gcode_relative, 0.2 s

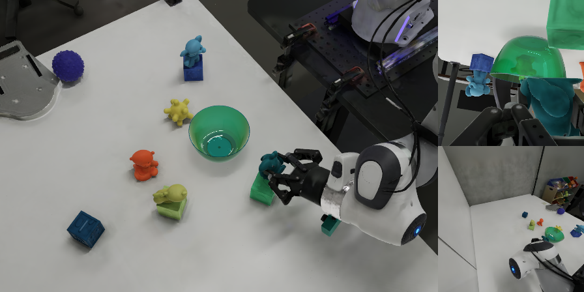R 470 150 118, 16 -88 -45, 96 25 -15, 43. Camera 858 491 1042, -29 -42 -86, -82 58 0

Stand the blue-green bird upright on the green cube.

G91 G1 X1.0 Y0.9 Z-7.2 A-0.1 B-1.6 C-0.3 S3.7
